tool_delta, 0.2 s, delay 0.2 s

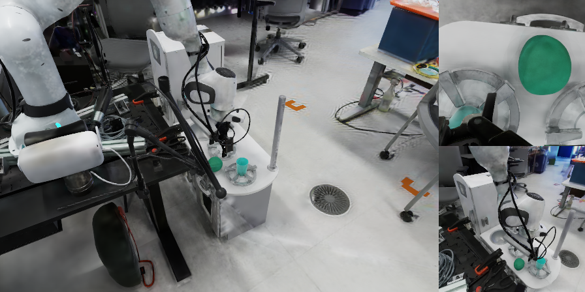R -8 777 867, -9 100 -2, -57 -3 82, 87. Camera 886, 0 66 76, 100 0 0

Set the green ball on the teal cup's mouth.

R502503512502503509501
